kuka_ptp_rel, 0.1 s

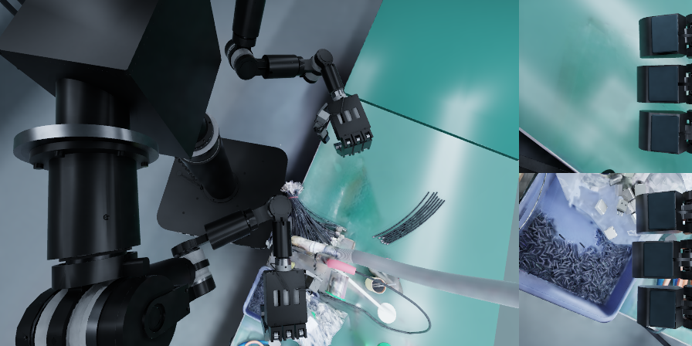R joints 105 -89 -107 -65 97 -112 -92, 365 -424 116, -9 4 -100, 42 91 0, 27, tips -111 -67 130, -98 -99 127, -75 -117 128, -52 -136 120. L joints -87 -109 -139 94 -65 -87 -64, 444 116 106, 0 13 -99, 91 -40 -5, 27, tips -111 68 129, -98 99 127, -75 119 127, -51 136 119. Torso joints 48. Base. Camera 253 -312 920, -6 31 -95, 98 19 0

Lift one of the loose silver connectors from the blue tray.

R: PTP_REL {A1 0.00, A2 0.18, A3 0.00, A4 0.79, A5 0.47, A6 0.52, A7 0.94}
R: GRIP(47.7)
R: SET_thumb({thumb_x -0.1, thumb_y 1.7, thumb_z 1.2})
R: SET_index({index_x -4.0, index_y -4.9, index_z 1.1})
R: SET_middle({middle_x -3.9, middle_y -5.2, middle_z 1.0})
R: SET_ring({ring_x -3.7, ring_y -5.2, ring_z 1.1})
L: GRIP(26.1)
